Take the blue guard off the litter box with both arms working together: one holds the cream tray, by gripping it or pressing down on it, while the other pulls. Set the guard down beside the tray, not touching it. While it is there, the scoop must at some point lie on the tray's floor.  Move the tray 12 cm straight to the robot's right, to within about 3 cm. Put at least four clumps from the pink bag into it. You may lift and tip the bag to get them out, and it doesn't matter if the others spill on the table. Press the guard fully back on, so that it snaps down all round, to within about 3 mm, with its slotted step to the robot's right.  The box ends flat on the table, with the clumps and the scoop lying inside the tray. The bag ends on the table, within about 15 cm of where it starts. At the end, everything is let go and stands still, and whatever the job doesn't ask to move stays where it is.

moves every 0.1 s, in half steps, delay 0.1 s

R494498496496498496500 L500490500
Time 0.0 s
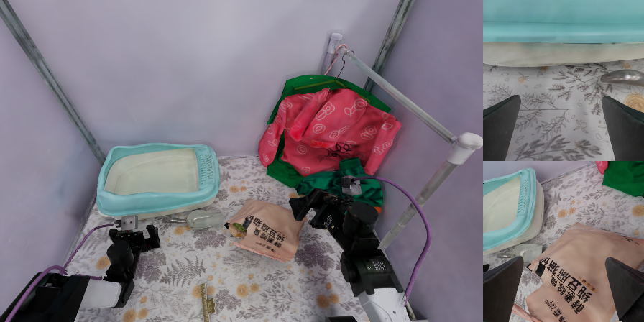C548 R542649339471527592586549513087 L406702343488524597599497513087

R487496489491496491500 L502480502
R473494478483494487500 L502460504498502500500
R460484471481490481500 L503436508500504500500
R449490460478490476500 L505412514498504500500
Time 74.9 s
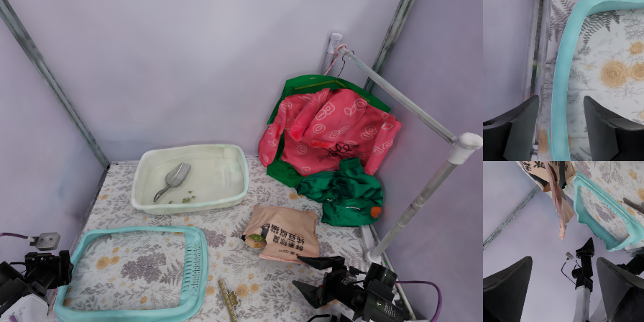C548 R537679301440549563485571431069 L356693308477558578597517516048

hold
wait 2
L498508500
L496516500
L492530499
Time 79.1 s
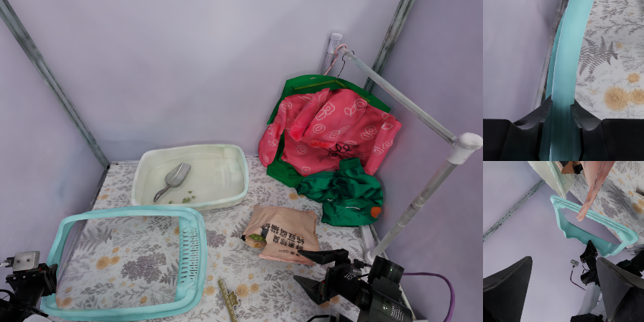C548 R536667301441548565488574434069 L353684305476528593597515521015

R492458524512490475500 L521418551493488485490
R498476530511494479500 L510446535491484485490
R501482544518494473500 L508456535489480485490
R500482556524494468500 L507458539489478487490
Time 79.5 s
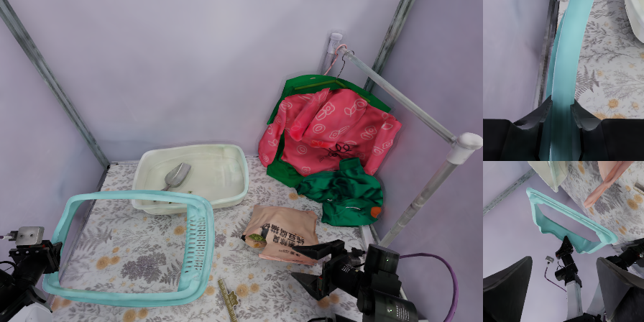C548 R533660301439551561501577436069 L360669316483526595598516514015

R499482548522494471500 L502464530491478489490
R498480560528494468488 L505464542493480491490
R499480572532494466488 L503472546493478491490
R490480586537488460482 L508474563493478491490
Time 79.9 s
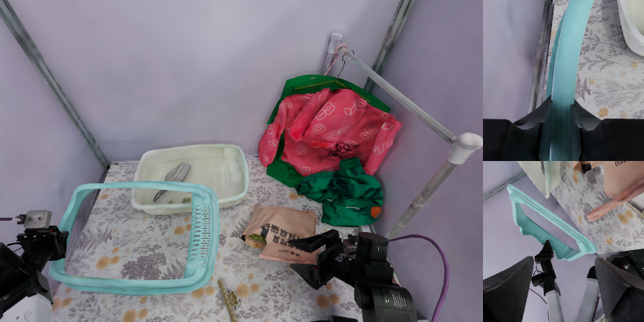C548 R531660307443555561516580442062 L364665324482531593598514514015

R486480595539486459490 L513470575496480494490
R485482605543486457484 L509470575498476496490
R485480607547484455490 L505468575500474496490
R485480609547484457485 L503462578504474498490
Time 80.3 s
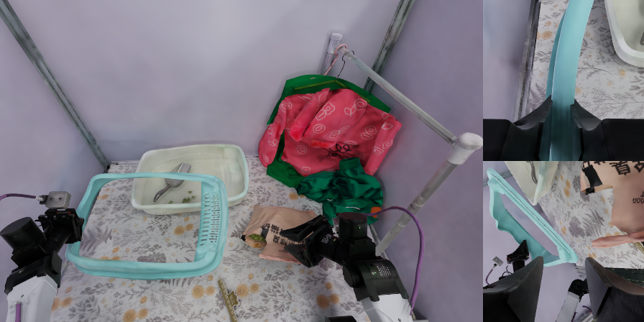C548 R528662318447560560535580451043 L370667336484539591599512512015

R483478609549482457492 L503454582508476501490
R481476609549482459487 L502450586510476501490
R479478609547482461492 L504444590514476503490
R477480609545482463487 L506438593516478503490
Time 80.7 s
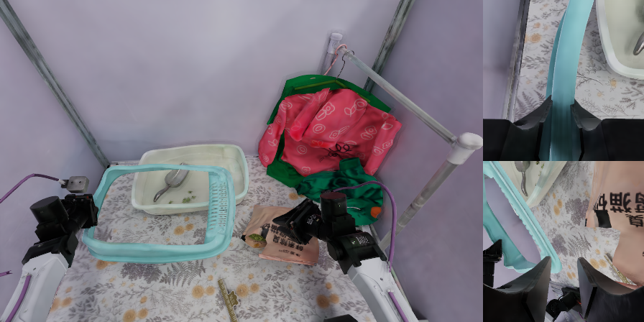C548 R525664330451561562552578464030 L375669346483544588598511513015

R477480607545482463492 L508434595518478503490
R475480607544482465488 L510432597518478503490
R473480606542482465493 L512432597518478501490
R473480606542482467492 L512434597518480501490
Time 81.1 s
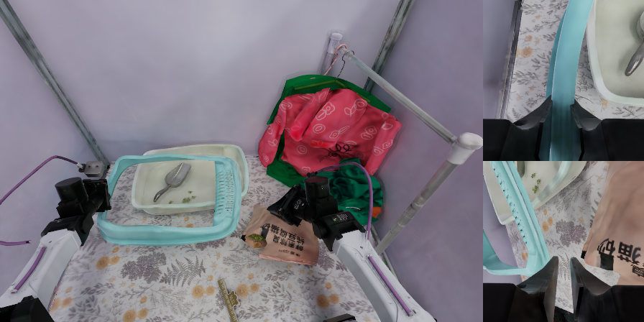C548 R520666345455561565568571481013 L380669360481547586598513515015

R471480606542482467500 L514436595518480499490
R471480606540482467500 L514440591516480499490
R471480606540482467500 L518444589514480499490
R471480606540482467496 L518450587512482499490
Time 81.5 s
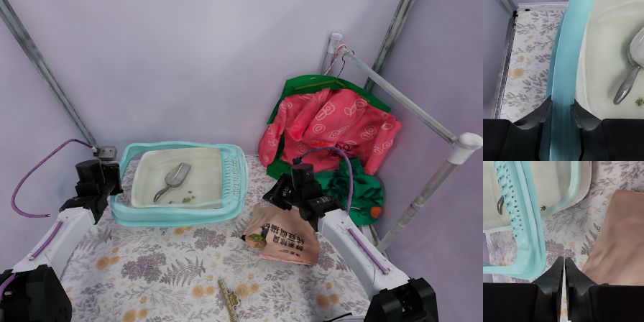C548 R517668357457560567578562493004 L385667373479546587598513516015

R471484604540482467500 L516454583510482499490
R469484602538482466500 L509464577506482498490
R469482604538482466500 L505474571504482500490
R467482604538482466500 L500486562500482500490
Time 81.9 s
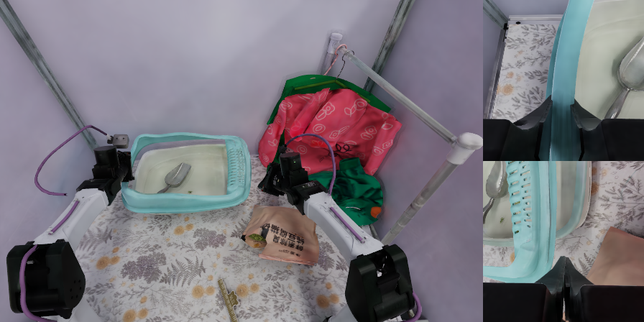C548 R513670371459559570586551507000 L389667386479547586598514517015

R469482602538482464500 L496496556498484502490
R467484600538482464500 L493498546498484502490
R467484600538482464500 L491498540498486502490
R469484598538482464500 L492488530500486502490
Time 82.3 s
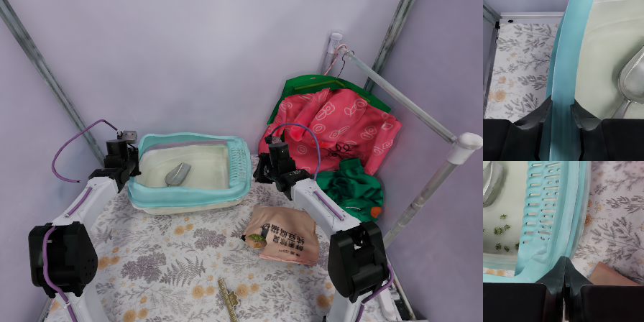C548 R508672386462556573592534522000 L390674395477554581597516517015

R472482590536482466500 L492476526504488502490
R477480575532486472500 L493466522508488503490
R478478561528488476500 L495456516512488503490
R481476551525490480500 L495452516514488503490
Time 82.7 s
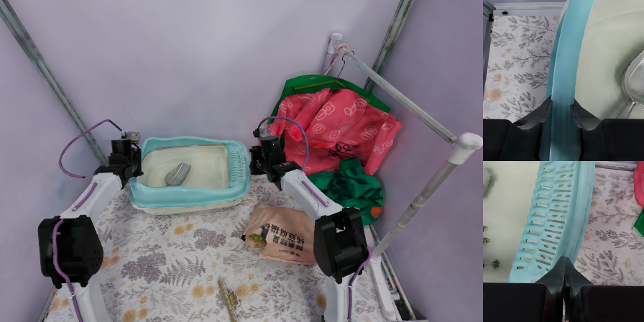C548 R505674398463554576593518533000 L390679398476558578597517517015

R479474547523490482500 L495450514514488503490
R481478539521492485500 L495450514514488503490
R484482533517494487500 L495450514514488503490
R484486527515496489500 L495450516514488503490
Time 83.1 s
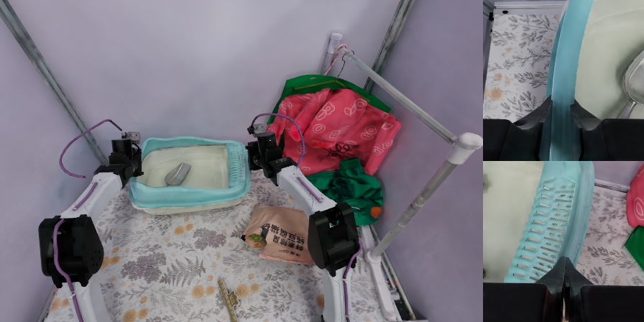C548 R503673403463551578592509538000 L390679398476559577597517517015

R484484529517496489500 L495456514514490501490
R484484529515496489500 L495470510510492501490
R484484529515494489500 L496486504506494500490
R484482523515496493500 L496492502
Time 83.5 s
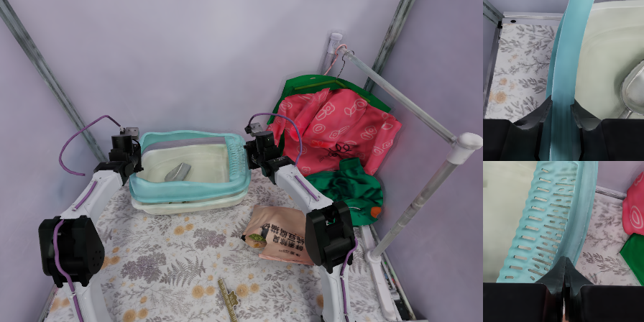C548 R502673406464550578592504540000 L390674399472555579596517522015

R487484513510498495500 L498492502
R489486509508498497500 L502492504
R487486509508498497500 L502492504
R487486509508500497500 L502494504
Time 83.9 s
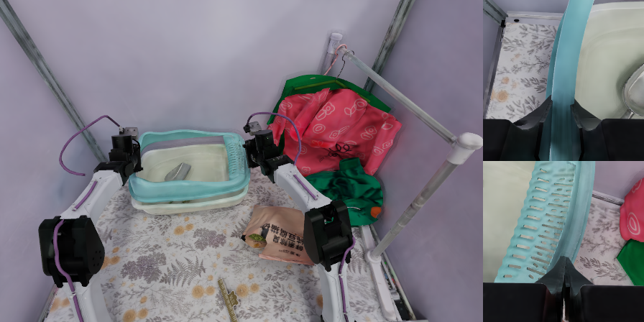C548 R502673407463550579591502541000 L389674399471554579596518523015

R487484509508500497500 L502494502
R489486507508500499500 L502496500
R494490506506500498500
R500494506
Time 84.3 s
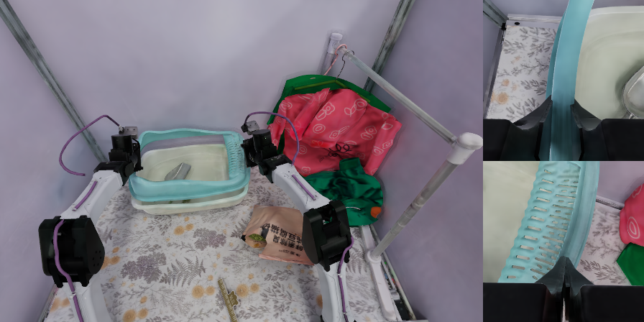C548 R500672408464549579591500542000 L389673400471553579596517524015

R502494506
R502494504
R500496504
hold
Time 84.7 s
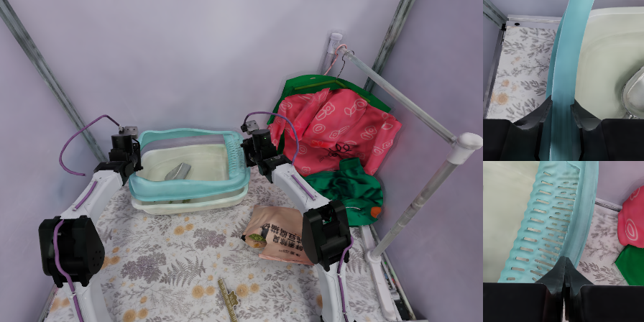C548 R500672408464548580591499541000 L389673400471553580596517524015

hold
hold
hold
hold
L498504496498502500490
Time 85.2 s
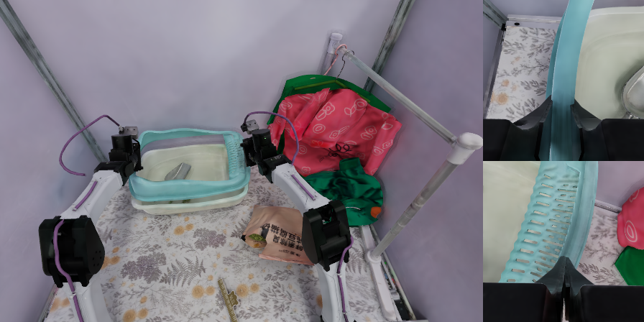C548 R500671408464547581591498541000 L389673400471553580596517524015

L498506496496502500490
L498508494494502502490
L498512494492504501490
L499518492490504501490
L497524490486506503490
L499526488484506503490
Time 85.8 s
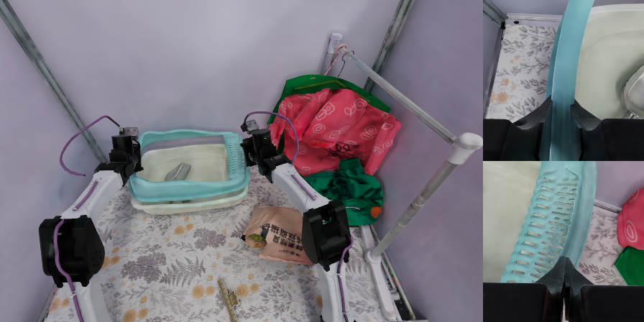C548 R500671408464547581591498541000 L389674399471554579596518523015

L499528488484506503490
L499526490486506501490
L500522494488506501490
L500520496490506501490
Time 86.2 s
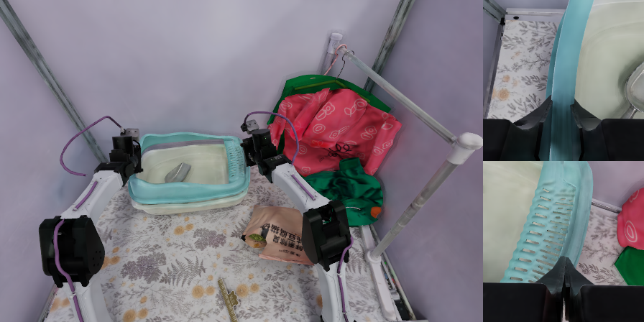C548 R500671408464547581591498541000 L389675398471556578596519522015

L498518496490504501490
L498518496492504499490
L498518496492504499490
L498516498492504499490
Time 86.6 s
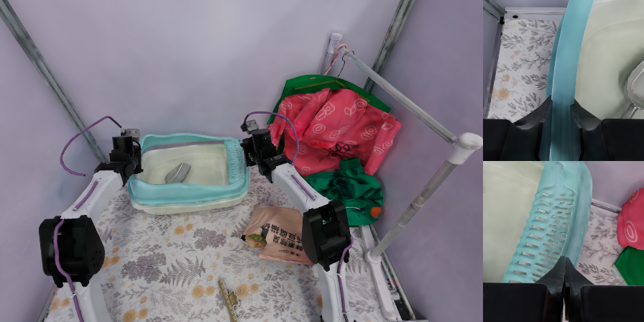C548 R500671408464547581591498541000 L389675398472557577596520521015

L498514498494502500490
L496510500
L496506504
L494504506
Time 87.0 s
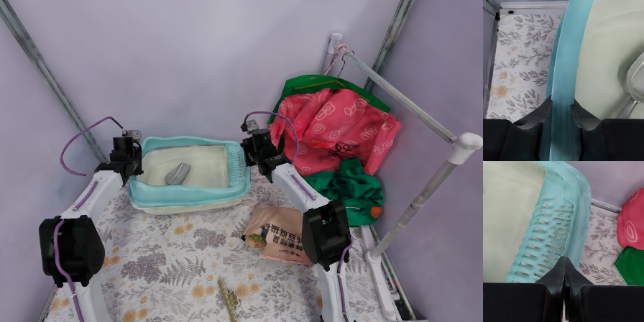C548 R500671408464547581591498541000 L390677397473559576596520518015

L494502506
L496500502
hold
L502496502
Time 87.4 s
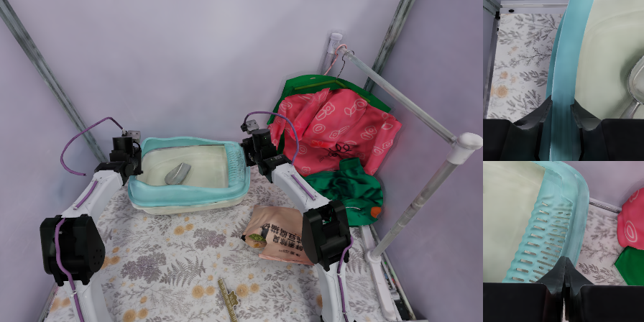C548 R500671408464547581591498541000 L389678398473559576596520519015

L502496502
L502496502
L502496502
L502496500
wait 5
R496506502 L500498502
R490512505
R479522511 L498500504
R469528516 L496504504
R461534517 L496508504502498502490
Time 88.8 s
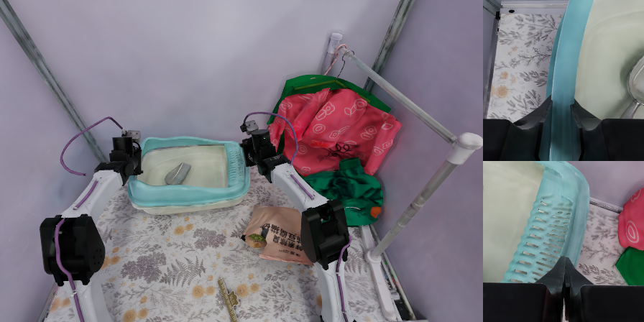C548 R500673409464548580591499542000 L389678398473559576596520519015

R455536517 L494514506
R461534513 L494520506
R467530512 L494530502
R479526511506502504500 L494538500
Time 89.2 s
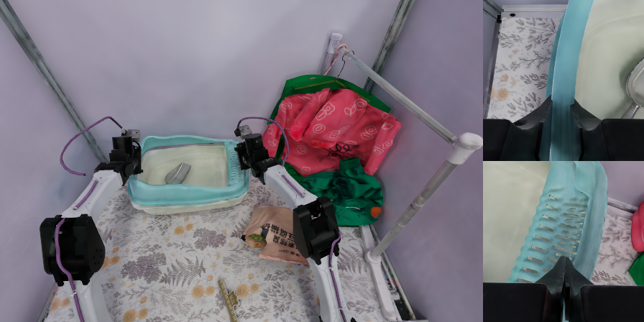C548 R495681411464550579590498543000 L389677399473558577596520519015

R485524507506502504500 L494546496
R492530503506502504500 L494546494494498502490
R492544499 L495546492494498502490
R496558494498502500500 L497552488488498499490
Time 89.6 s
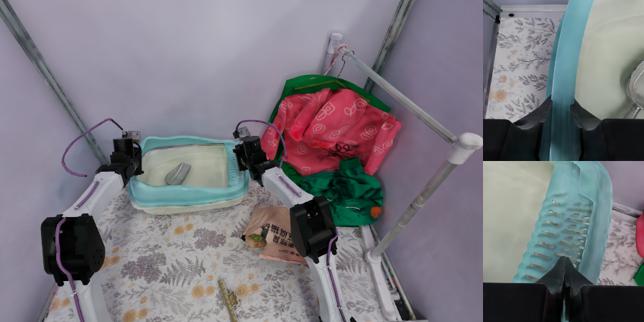C548 R493684413463547580590498543000 L389679399473557577596520519015

R497560492496502498500 L497562482484500499490
R499568486490502497500 L500570476480500499490
R501574482486502495500 L500574470476500498490
R503576478484502493500 L500576468476500498490
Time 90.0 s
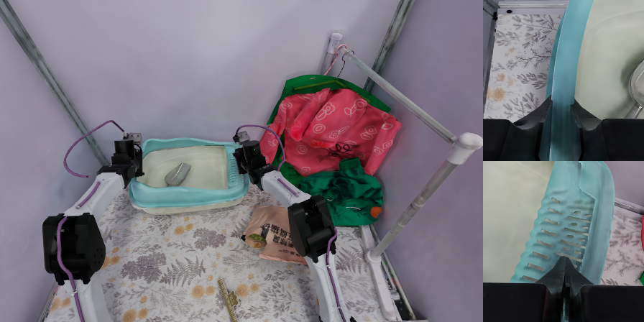C548 R493688413463547580590498543000 L389681399473558577596520519015

R508582474481502491500 L500580466474500498490
R510590471479502491500 L500582464472500498490
R512596469477502488500 L500584464472500498490
R512600465475502488500 L501586462472502498490
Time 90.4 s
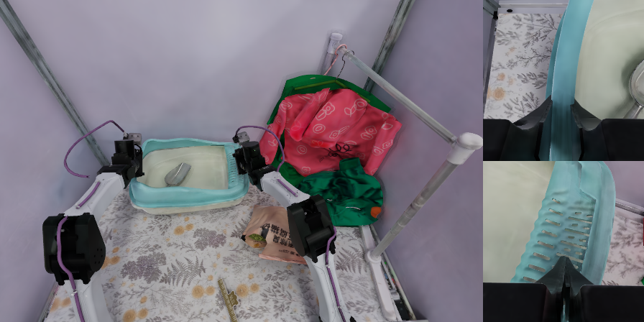C548 R492689413462546580590499543000 L389681398472558576596520519015

R514600465473502488500 L503588462470502498490
R517598463473502488500 L503582462472502498490
R517604461471502486500 L503580462472502498490
R517608459469502486500 L503578462472502498490
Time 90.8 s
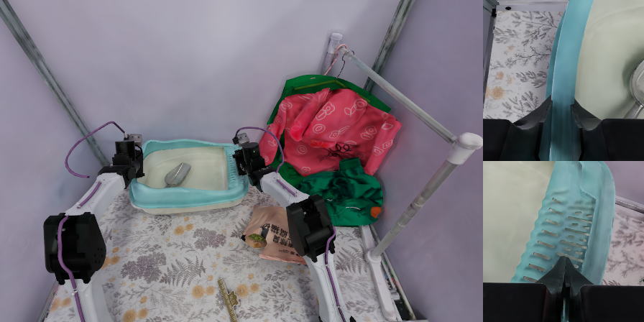C548 R492691413463547580590499543000 L389683398472559576596521519015

R517606459471502486500 L503576462472502498490
R517604459471502486500 L501576462474502498490
R517604459471502486500 L502574464474502498490
R517602461471502486500 L502570464474502498490
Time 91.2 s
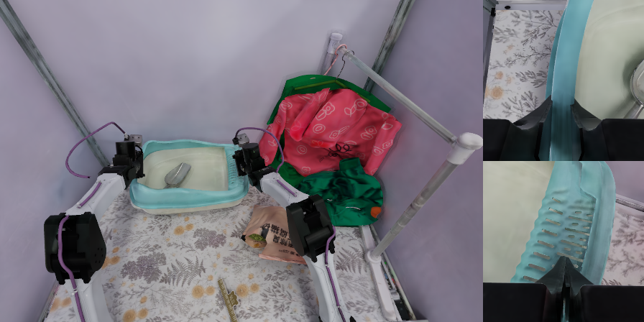C548 R492691413463547580590499543000 L389683398472559576596521519015

R517602459471502486500 L502570464474502498490
R517602459471502486500 L502570464474502498490
R517600461471502486500 L502570464474502498490
R517602459471502486500 L502570464474502498490
R517600459471502486500 L502570464474502498490
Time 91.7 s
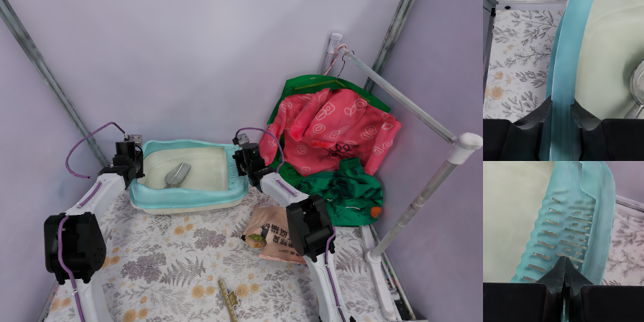C548 R492691413463547580590499543000 L389683398472559576596521519015

R512568473481502491500 L499530482488500499490
R505532484490502495500 L496492502504500500490
R505534484488502495500 L496492502504500500533
R507536484488502495500 L496494502502500500533
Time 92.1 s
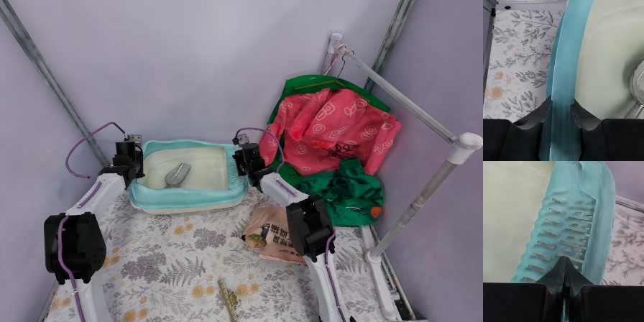C548 R492691413463546580590499543000 L389683398472559576596520519016

R507536484488502495500 L496496500502500500530
R507536484488502495500 L492494499
R507536484488502495500 L490494499
R507536484488502495500 L490494499
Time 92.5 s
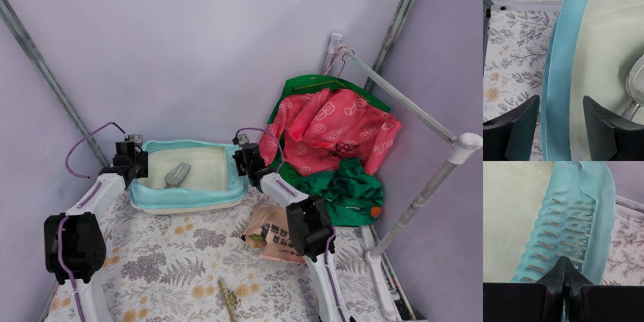C548 R492691413463546580590499543000 L390683398474559576597519518047

R507536484488502495500 L490494499
R505536484488502495500 L490494499
R505534484490502495500 L492494499
R505524486492502495500 L494484498
R505512488492502495500 L500474494
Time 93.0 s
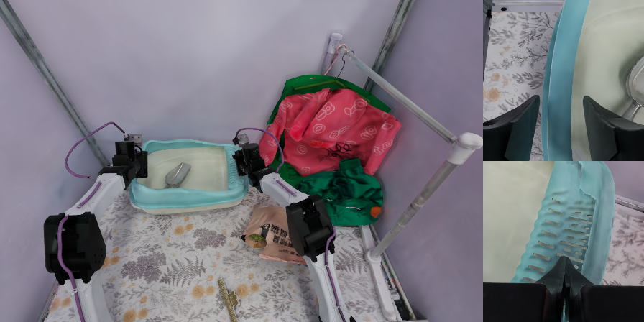C548 R492691413463546581591499542000 L389683399474559576597519518047

R505492486494500498500 L507454490
R507472486 L511434487
R511444479498500498516 L517402479
R518414471498500500516 L522372475
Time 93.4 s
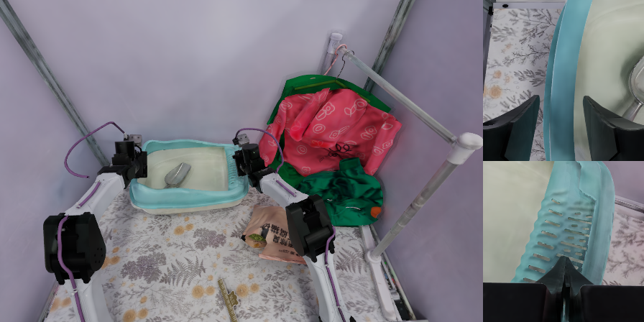C548 R492691413463546581591499542001 L389682398473560575596519519047

R524392466500500500540 L526356464
R534372468506502500531 L525354456
R534362474512502503525 L525376452
R537364482516502505507 L523400451
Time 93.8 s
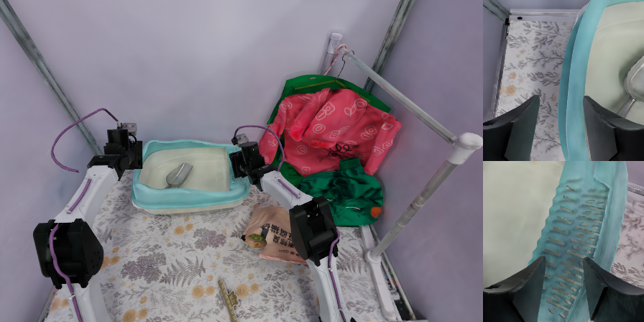C548 R492689407463553576590500544041 L390668396472558577596520520047

R526372498522502507500 L519438459
R517380509525502510500 L516462469
R509386515527500510500 L514472477
R505390518527500510500 L515470483
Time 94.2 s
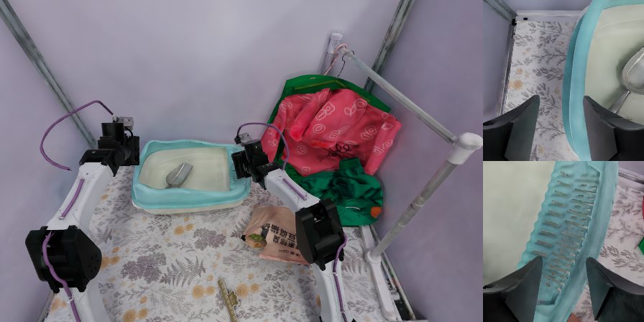C548 R496685403465558574591500543048 L391659393472558576596520519047

R505386520527500510500 L515466487
R505384522529500512500 L515464489
R503386522529500512500 L513466491
R501398520527500510500 L507472492
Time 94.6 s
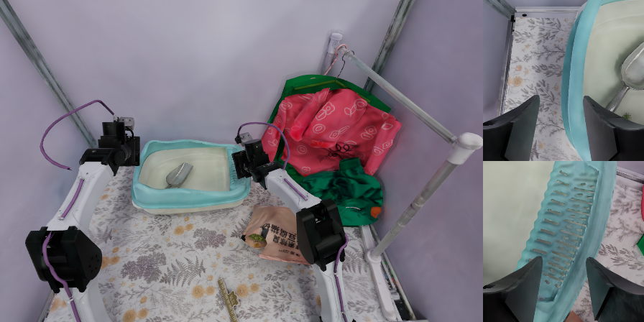C548 R497685402466558574591500542048 L392659392472560575596520519047

R497424518522498507500 L500482494
R493462514514498505500 L498494498
R493496508 L498504500
R496516502 L500508502
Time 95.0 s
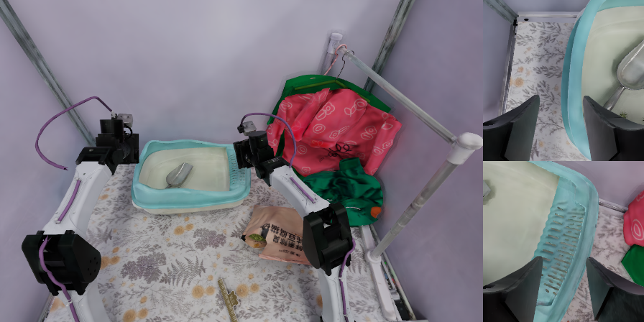C548 R497669405463546581591499542048 L393654390473558577596520519047

R498522500 L500508502
R498522498494498498500 L500508502
R498522498494500498500 L500508502
R500522498494500498500 L500508502
R500522498494500498500 L500508502
R498522498494500498500 L500508502
R500520498 L500506502
R500520500 L500506502
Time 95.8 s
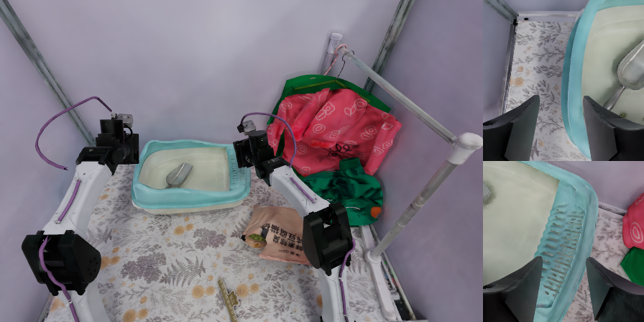C548 R497669405463545581591499542048 L393654390473558577596520519047

R500516500 L500506502
R498508500 L500506502
L502506502
R498490500 L500506502
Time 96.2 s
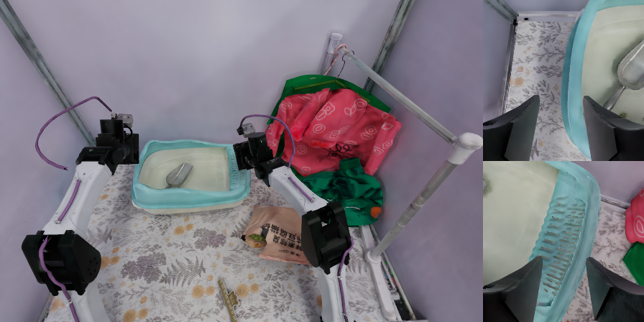C548 R497673405464548580591499542048 L393654390473558577596520519047

R498488502 L500506502
R498492500 L500506502
R498492500 L500506502
R500494500 L500506502
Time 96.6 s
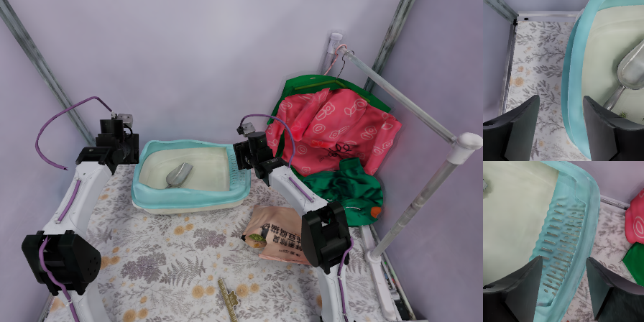C548 R497672405464548580591499542048 L393654390473558577596520519047

R500494500 L500506502
R500494500 L502506502
R500494500 L500506502
R500494500 L500506502
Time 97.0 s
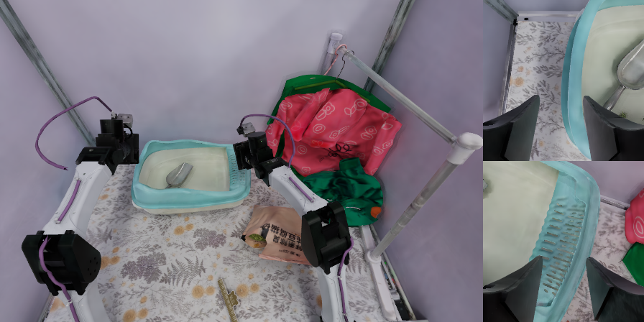C548 R497672405464548580591499542048 L393654390473558577596520519047

R500494500 L500506502
R500494500 L502504502
R500494500
R500496500
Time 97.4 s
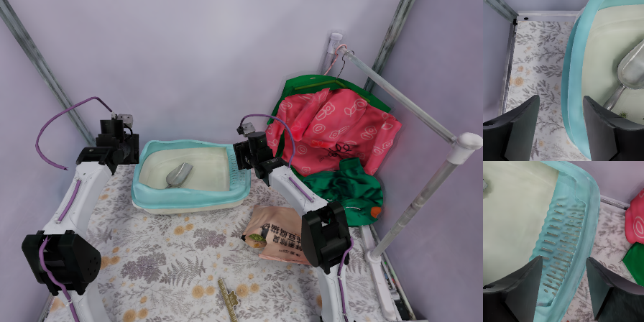C548 R497672405464548580591499542048 L393654390473558576596520519047

R500496500
R500496500
R500494500
